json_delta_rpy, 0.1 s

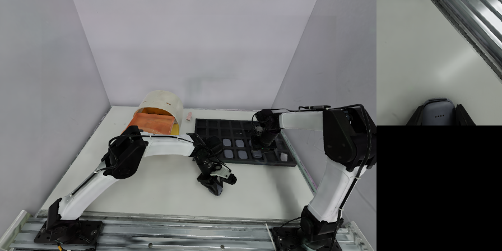R 367 -339 47, 20 -1 -98, 4 100 0, 42. L 173 -125 27, -41 -49 -77, -80 59 5, 40. Camera -174 2 672, 75 1 -66, 2 -100 2

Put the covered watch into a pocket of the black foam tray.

{"right": {"position": {"x": 0.0, "y": -0.8, "z": -0.8}, "grip": 0.38}, "left": {"position": {"x": 0.5, "y": -0.5, "z": 2.2}, "rotation": {"roll": -0.4, "pitch": -0.2, "yaw": 0.0}, "grip": 0.55}}
